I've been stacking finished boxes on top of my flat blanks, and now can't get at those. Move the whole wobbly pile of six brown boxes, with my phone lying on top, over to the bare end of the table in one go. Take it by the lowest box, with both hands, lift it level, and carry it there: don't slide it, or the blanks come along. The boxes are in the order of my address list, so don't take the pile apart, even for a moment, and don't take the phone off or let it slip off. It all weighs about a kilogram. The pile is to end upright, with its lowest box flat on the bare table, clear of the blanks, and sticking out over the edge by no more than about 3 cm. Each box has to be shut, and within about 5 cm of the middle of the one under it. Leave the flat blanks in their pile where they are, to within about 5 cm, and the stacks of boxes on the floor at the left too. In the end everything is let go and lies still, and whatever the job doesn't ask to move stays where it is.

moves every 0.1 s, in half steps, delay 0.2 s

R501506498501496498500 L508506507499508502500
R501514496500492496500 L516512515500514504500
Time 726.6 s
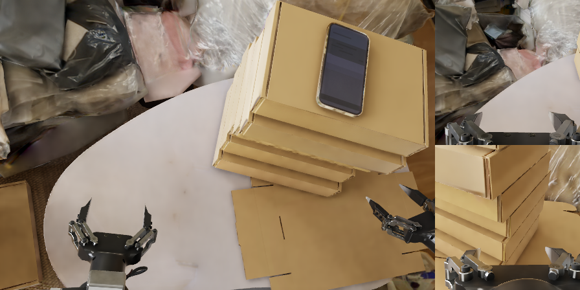C566 R628673295471557577594500535088e660586159 L496673283504558581600502494088e481598137

R504526495500488494500 L527522528501526507500
R503530497500484494500 L537530536501534507500
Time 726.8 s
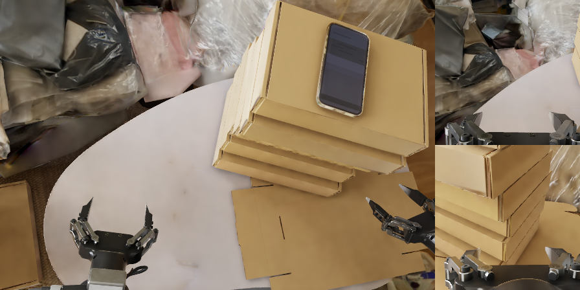C566 R628675295470558576593499537088e661585160 L497674284507558581599504489088e478599139

R508536497499484491500 L535532542501536509500
R511534500499484491500 L538532541501536509500
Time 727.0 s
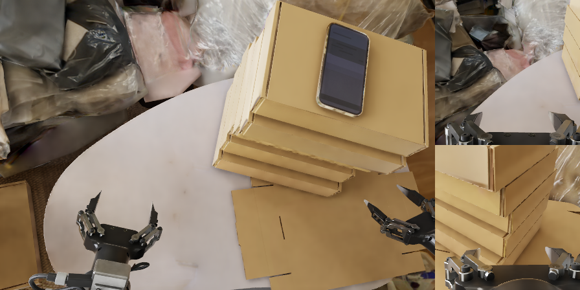C566 R628677294467558574590497543088e663586162 L501677288515558580597506477088e473602144

R511534500501482492500 L538532541501536509500
R514534503501482492500 L536534540501536509500
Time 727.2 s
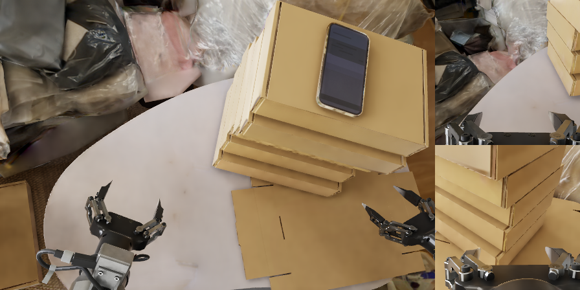C566 R629681294465559572588494548088e665586165 L505680292524558578593509465088e467605150

R514536503499484491500 L536534540501536509500
R512534507499484491500 L536534540501536509500
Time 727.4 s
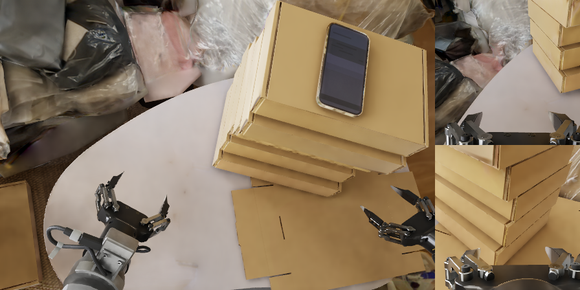C566 R630684294462560570584491554088e667587168 L510683295532559574588511453088e462608157

R510534508501482492500 L536534540501536509500
R512532509501482492500 L535534542501536509500
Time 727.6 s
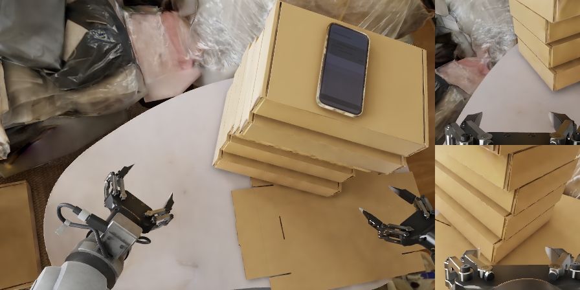C566 R631687295459561568580489558088e669588171 L514686299540560570581514442088e458611165

R513534510499484491500 L535534542501536509500
R513532512500484489500 L533534541503534510500
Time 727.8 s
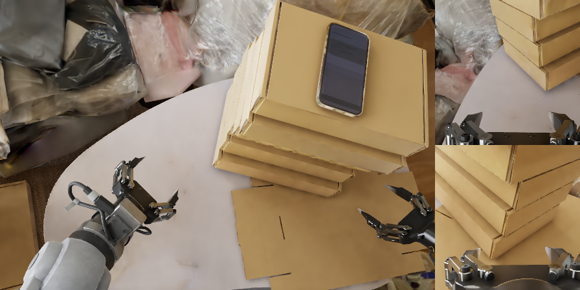C566 R631690296457562565576486564088e671589175 L518690303547561564572516432088e455613173

R510532513501482492500 L533534541502534512500
R508532512501482492500 L534536539500536511500
